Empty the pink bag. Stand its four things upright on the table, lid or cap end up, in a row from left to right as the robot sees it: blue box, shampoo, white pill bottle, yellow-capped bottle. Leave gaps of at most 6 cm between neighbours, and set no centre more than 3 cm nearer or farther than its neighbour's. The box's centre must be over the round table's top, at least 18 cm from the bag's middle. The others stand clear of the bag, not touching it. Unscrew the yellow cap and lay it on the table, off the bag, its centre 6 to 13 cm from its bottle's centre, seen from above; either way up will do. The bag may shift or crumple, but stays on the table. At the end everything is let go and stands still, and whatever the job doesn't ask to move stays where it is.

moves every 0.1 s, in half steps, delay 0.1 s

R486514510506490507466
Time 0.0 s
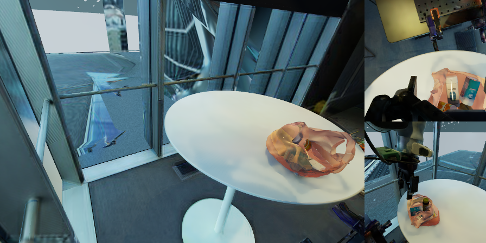C531 R649538348507598479405501470088e665445247

R471526523511482511466
R455542533517472518469
R442552539521464523480
R439556542523462525490
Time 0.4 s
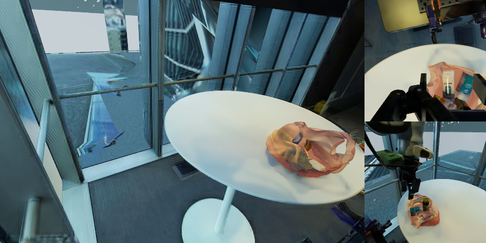C531 R645541352505599485408499462059e665445247

R437558542524460527500
R437558542524460529500
R437556542524460529500
R439556544524460529500
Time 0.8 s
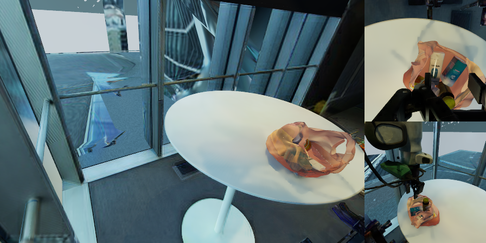C531 R636549358495600497417494444054e666445249

R439554544524458527500
R440556546524458527500
R442558547524458527500
R449562547524460527500
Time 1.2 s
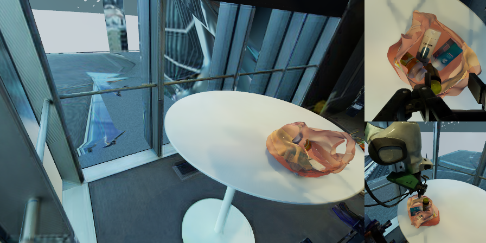C531 R628557364481598506432492428054e667445254

R455566546525460524500
R467568544525462522500
R476564540524466518500
R485556535521472515500
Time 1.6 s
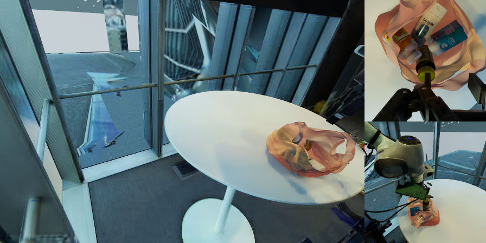C531 R620566369466593512448492415054e666444264

R493536527515480508500
R495528526512484505500
R495520528512486505500
R493518529512488507500
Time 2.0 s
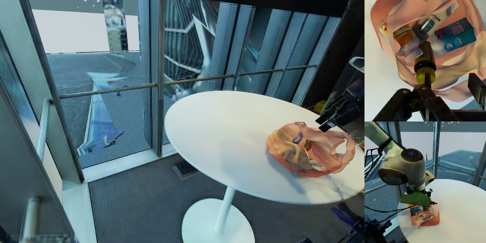C531 R619573371459590513458494410054e663444271

R497518528512488505500
R499518527511490503500
R499516527511490503500
R497516526509490504500
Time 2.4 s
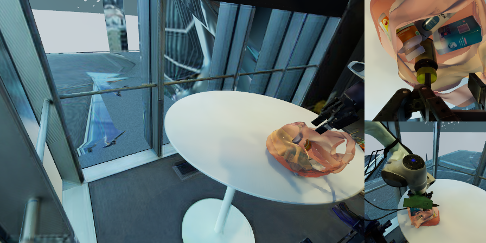C531 R618576373455588515463496407054e659445275

R499514525509490504500
R498508521507494502500
R498502517504496501500
R495498514
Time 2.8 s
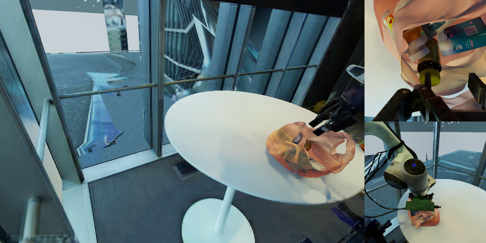C531 R618579374454587516466499406054e656445278

R495494512
R497494511
R498496509
R500498506
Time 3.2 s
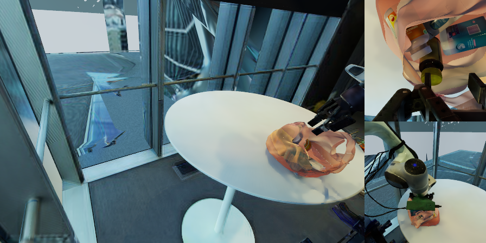C531 R618578375454587517467500406054e656445278

hold
hold
hold
hold
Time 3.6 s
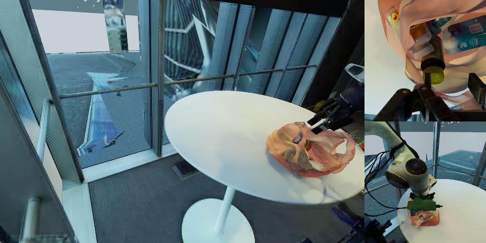C531 R618578376453587517467500406054e655445279

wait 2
R488516510
R476532519
R465548530
R461562540499496496500
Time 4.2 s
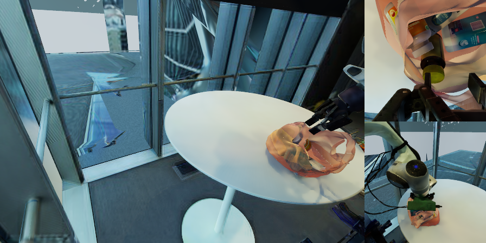C531 R616579377451586517466500406054e653446281

R455564541498496494500
R455560541498498494500
R460550536
R465540530
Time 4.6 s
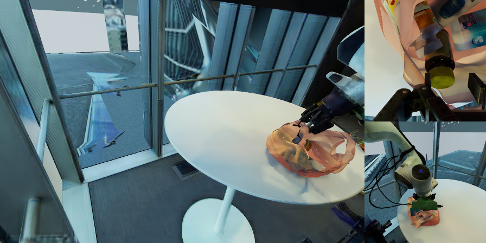C531 R609586382452586516467500405054e641449288

R479524520
R489514513
R495506505
hold
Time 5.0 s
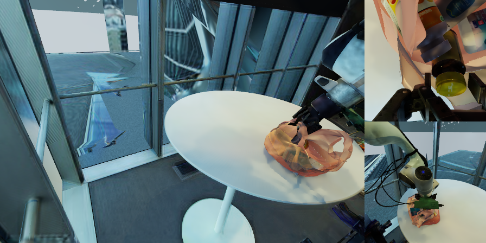C531 R606590385453587516468500405054e635452293

R498502499500500500460
R498502499500500500460
R498502499500500500460
R499500498500500500460
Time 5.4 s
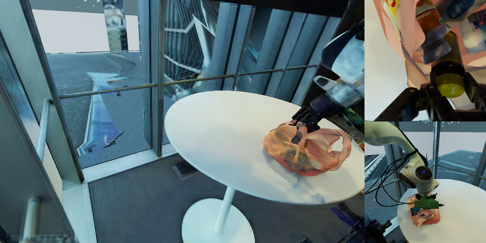C531 R606590385453587516468500405040e635452293

R502502499500500500461
R504502499500500500461
R512492490510500514461
R518482483520500526490
